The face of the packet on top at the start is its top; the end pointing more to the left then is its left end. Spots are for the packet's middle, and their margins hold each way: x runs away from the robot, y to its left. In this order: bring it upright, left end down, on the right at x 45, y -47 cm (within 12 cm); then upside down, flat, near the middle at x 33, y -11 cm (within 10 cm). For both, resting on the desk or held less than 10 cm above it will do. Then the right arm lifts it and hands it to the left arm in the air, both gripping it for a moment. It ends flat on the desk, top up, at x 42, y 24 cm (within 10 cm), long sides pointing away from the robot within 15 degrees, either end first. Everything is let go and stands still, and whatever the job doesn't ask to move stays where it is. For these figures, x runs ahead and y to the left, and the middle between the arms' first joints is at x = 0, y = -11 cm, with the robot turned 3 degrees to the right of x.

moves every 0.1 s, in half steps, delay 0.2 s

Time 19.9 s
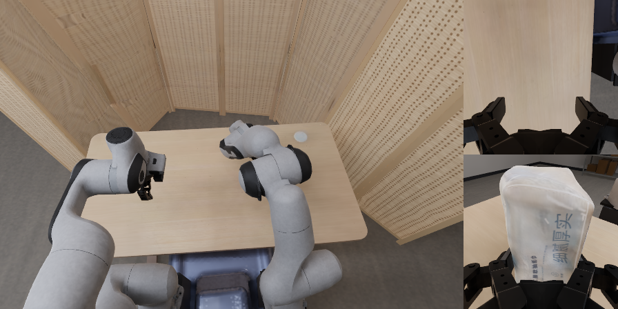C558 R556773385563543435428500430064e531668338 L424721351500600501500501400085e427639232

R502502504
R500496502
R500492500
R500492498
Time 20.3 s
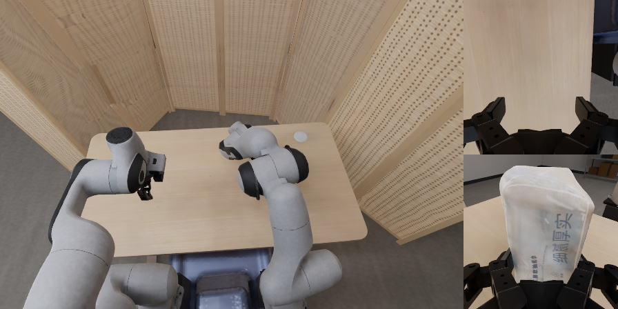C558 R556776386564541435429500430064e530671340 L424721351500600501500501400085e427639232

R500494496
R500496496
R500496496
R500496496
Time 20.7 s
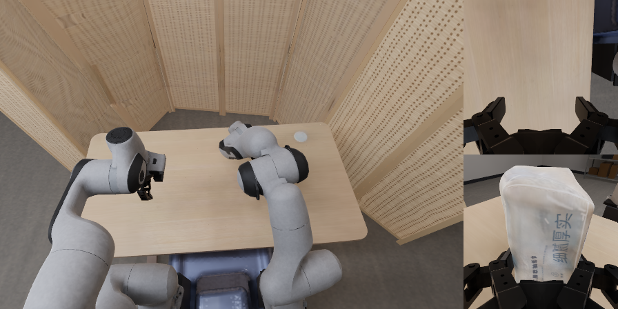C558 R556775387564541435429500430064e530671340 L424721351500600501500501400085e427639232

R500496496
R500496496
R500496496
R500496494
R500498494
R500500494
R500502496
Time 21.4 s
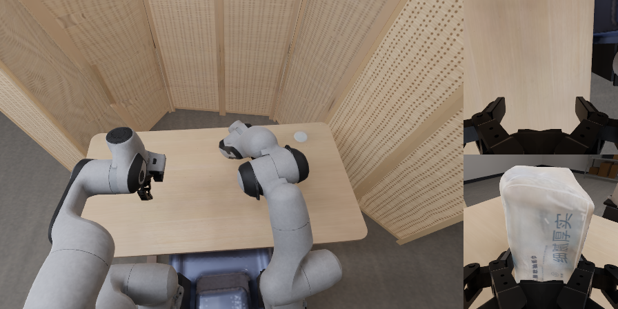C558 R556775387564542435429500429064e530671340 L424721351500600501500501400085e427639232

hold
hold
hold
hold
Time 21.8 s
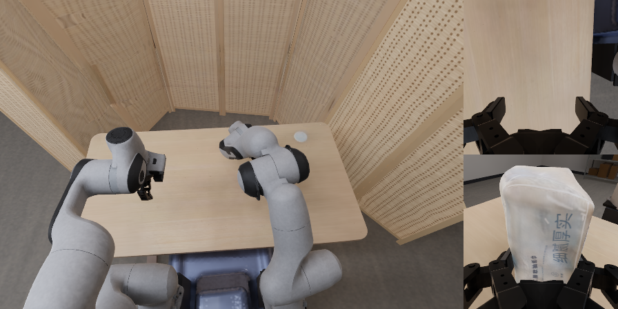C558 R556775386564541435429499430064e530670340 L424721351500600501500501400085e427639232

hold
R484496497499506510490 L502506500494492494500
R469488491498510520490 L506510500489486485500
R445482484495518534490 L510518501482476476500
R428476476493526544490 L514522503476470468500
R420476472492532550490 L513526509473466464500
R420476472490534551490 L515526513471464464500
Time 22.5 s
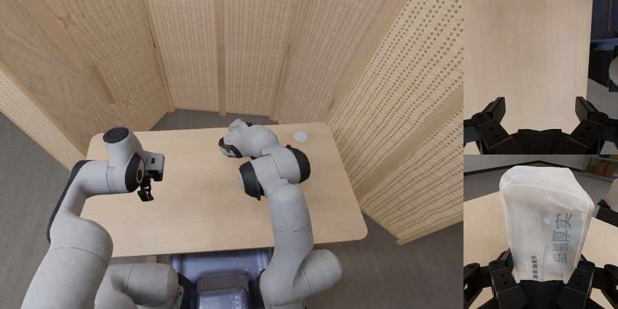C558 R553773385559545433428493431064e531669339 L425722349505600497506497400085e426638233

R422478470488534551490 L515526515469462463500
R422480470486532551490 L515524515469462463500
R420484472486532551490 L515524515469462463500
R418484471486532553490 L515522515471464464500
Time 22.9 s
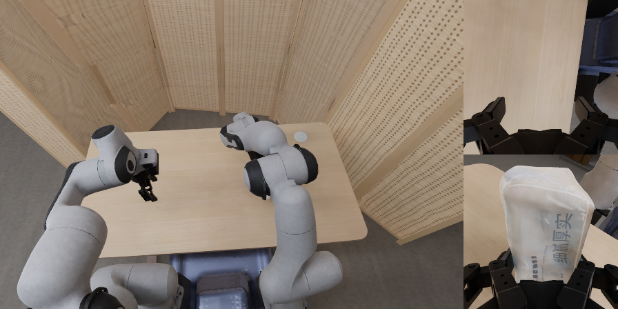C558 R542770382537555425423473442064e535665337 L427726349524596488521483404085e425635241

R418486471486532553490 L515522515471464464500
R420484472486532553490 L515520513471464462500
R420484470486532551490 L515520513471462462500
R420484472486532551490 L513520515471462464500
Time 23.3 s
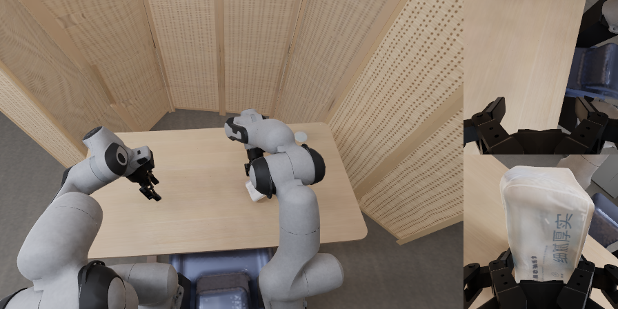C558 R531769378513557419425451454064e540663337 L429730350543588482532466412085e423632251

R420486472488532553490 L513522515471464464500
R420486474488532553490 L513522515471464464500
R420490476490532553490 L513522517471464464500
R419492480490532551490 L513522517471464464500
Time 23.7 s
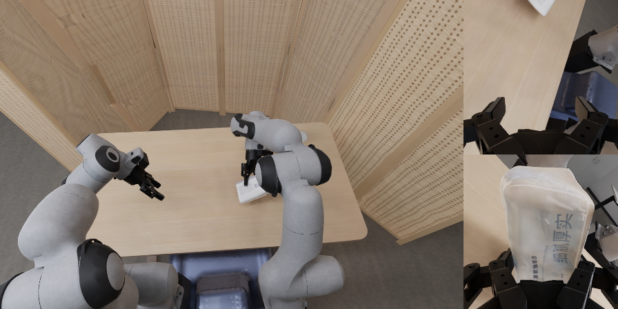C558 R520768374489551415434432468064e544662337 L431733350561577481539449423085e421631259

R419496480490532551490 L511520517471464464500
R419496482490534551490 L511520517471464462500
R421500484490534553490 L509522517471464462500
R421502486490534553490 L509524517471464462500
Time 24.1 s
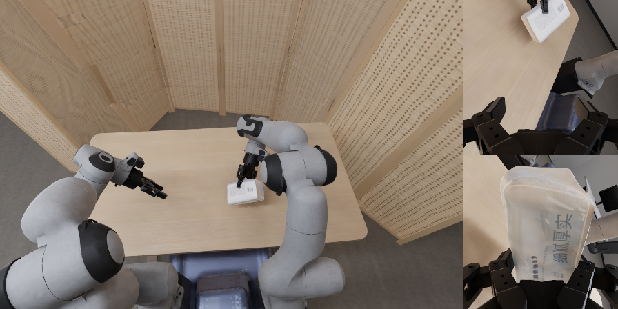C558 R510768369466541415449417480064e548662337 L433736351577562484541433438085e419630268

R421506488488534553490 L509526515471464464500
R422512492488534551490 L511526513471464464500
R440512499491526539490 L507520511478472472500
R448512504491524535490 L507516509482476476500
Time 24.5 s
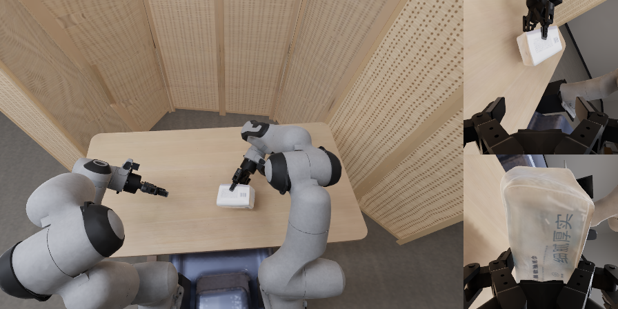C558 R500768364447528420468406489064e551663338 L434739352588546491537419454085e417631277

R449510510491524533490 L505512508484478479500
R451506514491524531490 L507508509484478479500
R455506514492522529490 L505508508485480481500
R465504517494518524490 L503508508489484485500
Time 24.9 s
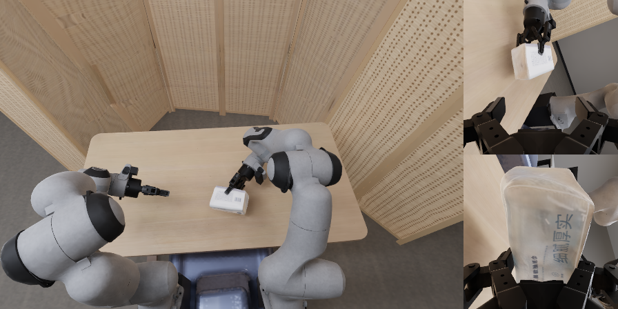C558 R494770361437516424482402494064e553666340 L436741353593536497532412465085e416632283

R468504520494516522490 L503508508489484485500
R470504520494516520490 L503508508489484483500
R468504520494518522490 L503510508487482481500
R466506519494518522490 L503512508485480481500
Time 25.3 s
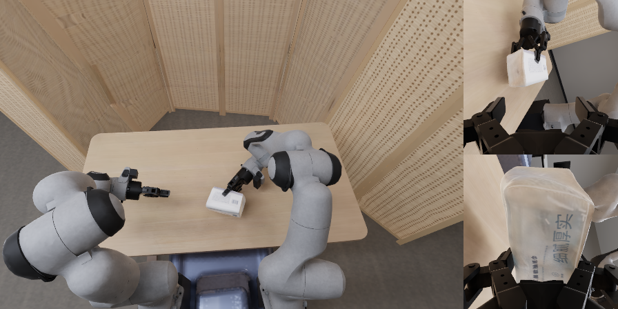C558 R490771360433510426489401496064e554668341 L436742353595530501529409471085e415633286

R468506520492518521490 L501512508485480481500
R474506522495516518490 L502510506489486485500
R478502524495514514490 L500506506493490489500
R482500527495512512490 L499502508496492494500
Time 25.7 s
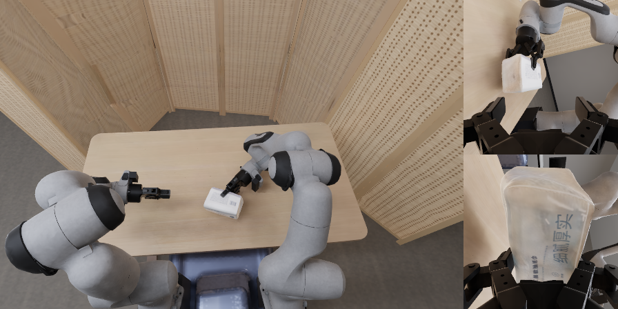C558 R488772359431505428495400498064e554670342 L437744354597524506524406477085e414634289

R484496527495512510490 L499500508496494494500
R484496527495512510490 L499500508496494494500
R484496527495512510490 L498502506496494496500
R488498523497508508490 L498504504
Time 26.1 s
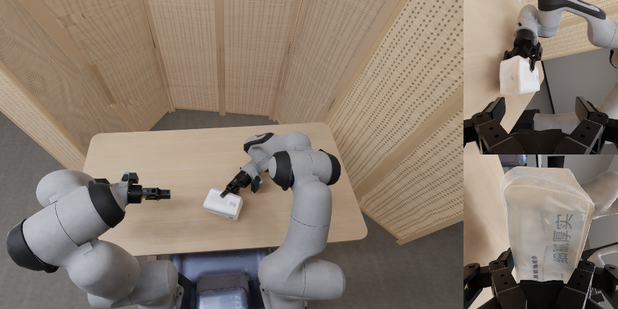C558 R487773359430504429496400498064e555671343 L437744354597521508523405479085e414634290

R492502519498506506490
R495504514
R497502508
hold
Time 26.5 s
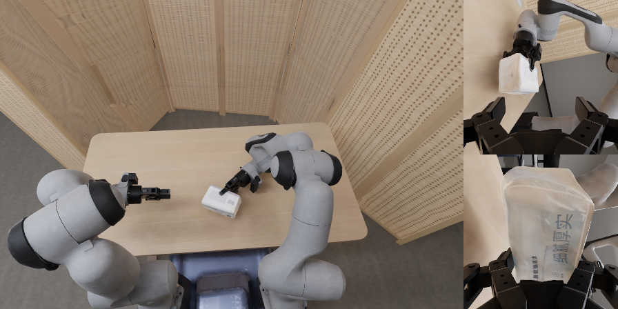C558 R486772361426500432500400500064e557672344 L437744354597520510522404481085e413634291

hold
R500496498
R500496498
R502496498
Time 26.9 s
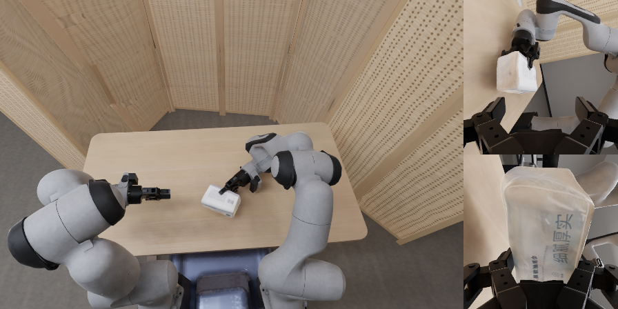C558 R485773362426500433501400500064e557674344 L437744354597520510522404481085e413635291

R502496496
R502496496
R502496496
R502498498
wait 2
R492470501506498502490 L504500500500498498500
R481442507511498509490 L510500503498498496500
R479440506513498509490 L510502501
R475424508523500516490 L514504501496496496500
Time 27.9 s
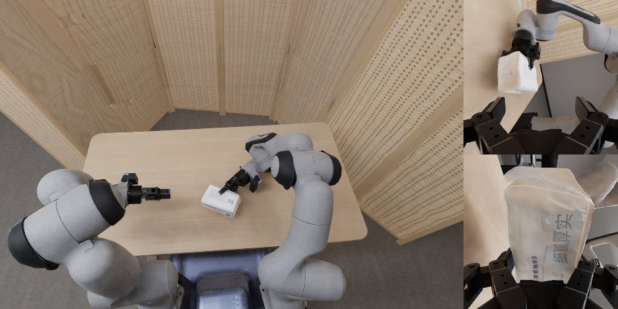C558 R485771362426499432502400500064e557673344 L437744355597520510521404481085e413635291

R473416508530502522490 L518508503494494494500
R478430504526502520490 L518508501496494494500
R478426500528502524490 L522510502494494494500
R478422498530504526490 L524512502494496494500
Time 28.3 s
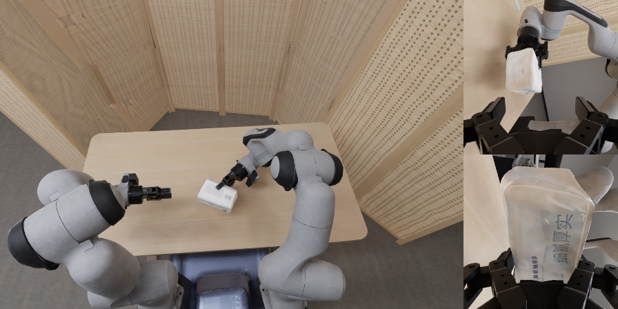C558 R481761365427499431511401490064e556669341 L438744355598517513519403483085e413635291

R482434497526504524490 L522512502494496496500
R491454493543504540490 L524514504494496494500
R499474490562504559490 L526516506492496493500
R503488490584506581490 L528518506493494491500
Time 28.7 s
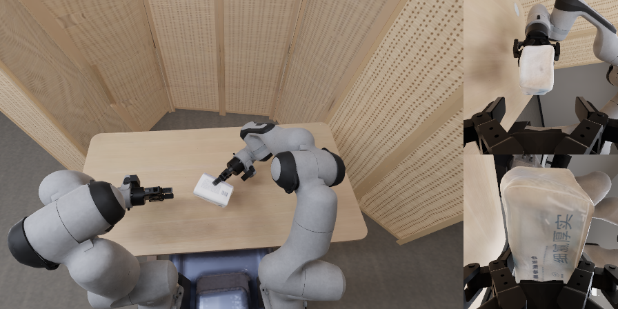C558 R477752366428500430524406476064e555664338 L440744356598514517517402486085e413635292

R507498491597506592490 L530518506493494491500
R507502492605506597490 L532520505493494491500
R505506492609504599490 L532518505493494491500
R505508492613502599490 L532518505491494491500
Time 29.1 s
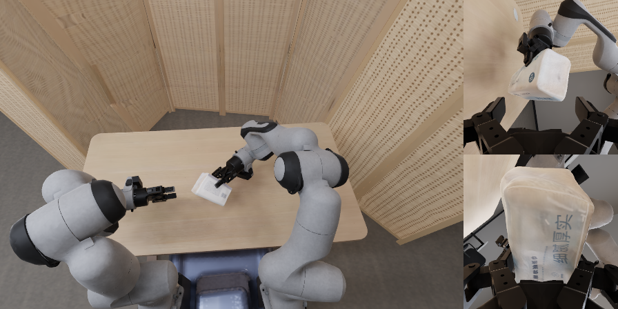C558 R477748366427498431556441442064e557662337 L442744357597511521513402489085e414635293

R505512490613500599490 L532516505491494491500
R505516490615500597490 L532516505491494491500
R505518490613500599490 L532516505493494491500
R505518492613500599490 L532518505493494489500
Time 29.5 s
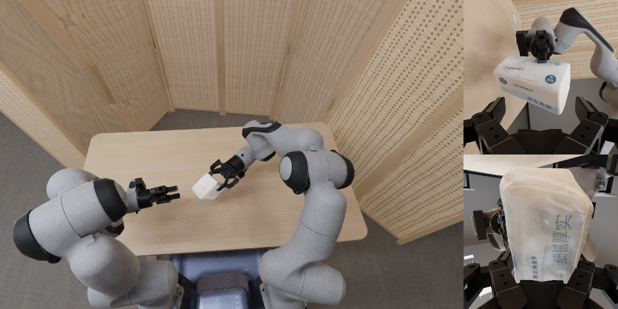C558 R477747366426498433566516427064e561662336 L445746358596507526509401493085e414636295

R507518492609500597490 L532518505493494489500
R506518494579500570490 L526516502494496494500
R506518494568500560490 L526518502494498494500
R504518494566498557490 L526516502494498494500
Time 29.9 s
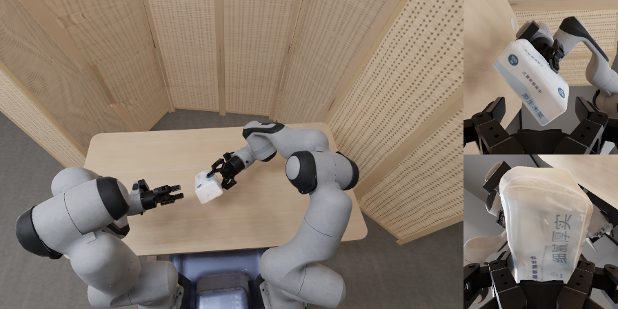C558 R477746366426499433540579454064e565663336 L448746359595503530505400497085e414636297

R503518492558498549490 L524514502494498494500
R503518492553498542490 L524514502494498496500
R502518494547498540490 L524514502494496496500
R504518494534498527490 L522512500
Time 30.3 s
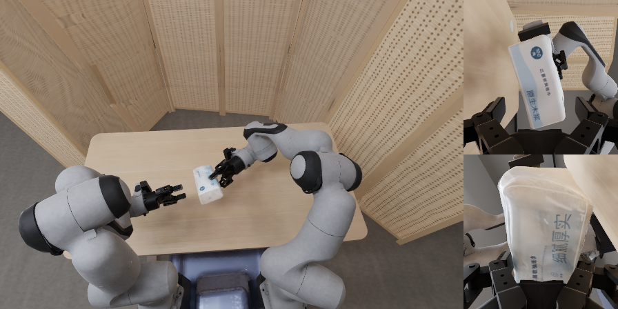C558 R477746366426498433514597482064e568664336 L450747360594501533502400499085e414637298

R504518494521500516490 L518512497
R504518494511500507490 L516512497
R502518494508498503490 L514512499
R503518492508498503490 L512512499
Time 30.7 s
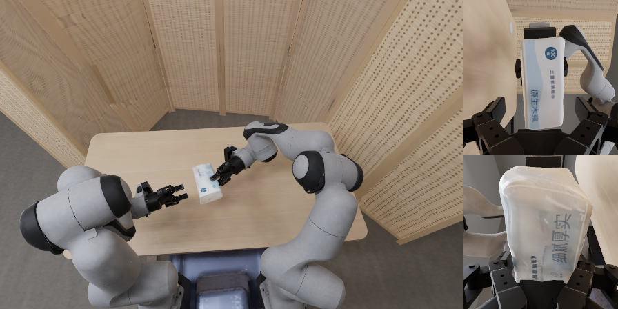C558 R477746366426498433501600497064e570665336 L452747360594500535500400500085e415637299

R503518492506498500490 L512512499
R502514494 L512510499
R502510496 L508510501
R502506498 L504506500
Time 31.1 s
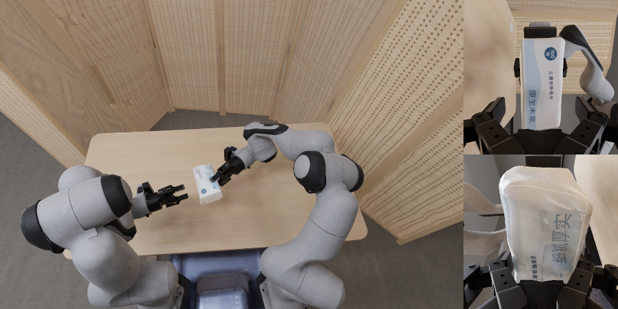C558 R477748365427500432500600499064e570665337 L452748360594500535499400501085e415637299

L500504502
L498502502
L498500504
L498500504
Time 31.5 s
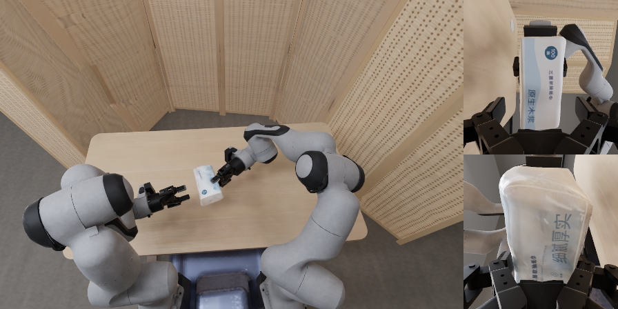C558 R478749365426499432500600500064e572666337 L454749359594500534499400502085e415638300

L498500502
hold
hold
L520502506
L539500513500502500500
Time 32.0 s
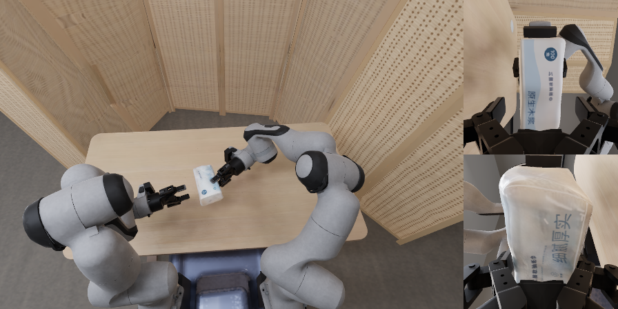C558 R477749365426499432499600500064e572666337 L453749360594500534500400501085e415638300

L551500514
L553500512
L543500509
L532500507
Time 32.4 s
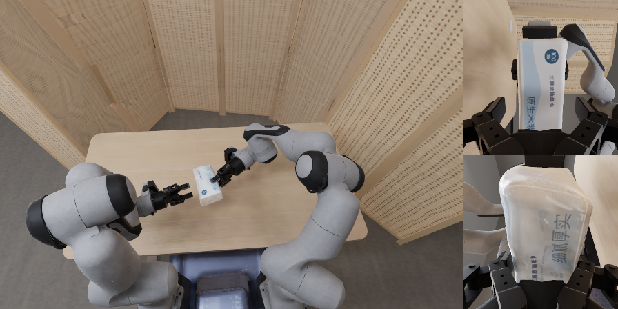C558 R477749365426499432499600500064e572666337 L458749362594500534500400501085e417638301

L524500506
L514500503
L514498503
L514498503
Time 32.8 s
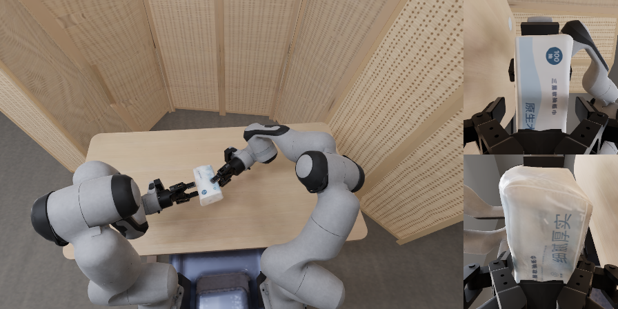C558 R477749365426499432499600500064e572666337 L463749363594500533500400501085e419638302

L518498505
L516498503
L514498503
L508498501
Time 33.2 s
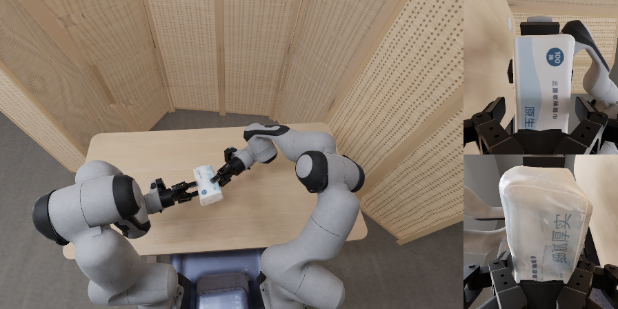C558 R477749365426499432499600500064e572666337 L465749364594500534500400501085e419638302

L504498500
hold
L502498500
L502498500498500500460
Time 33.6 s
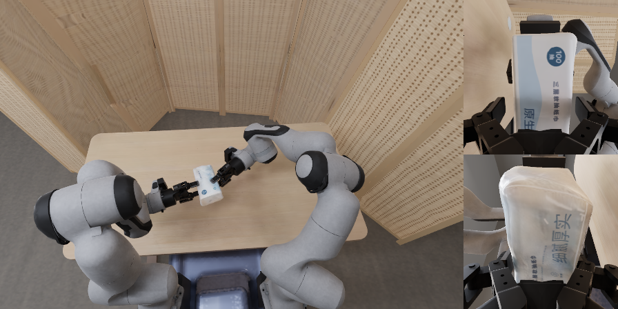C558 R477749365427499432499600500064e572666337 L467749364594500533500400501085e420638302

L502498500498500500460
L502498500498500500460
L502498500498500500460
R496496498 L502496498498500500460
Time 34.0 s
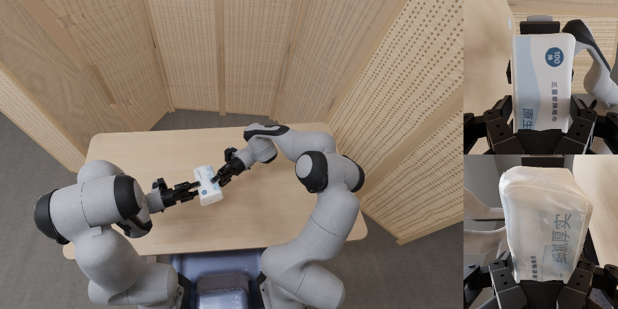C558 R478749365426500432500600500063e572666337 L467749364594500534500400501065e420638302

R496496498 L502496498498500500460
R496496498 L502496498498500500460
R496496498 L502496498
R496496498 L502496498
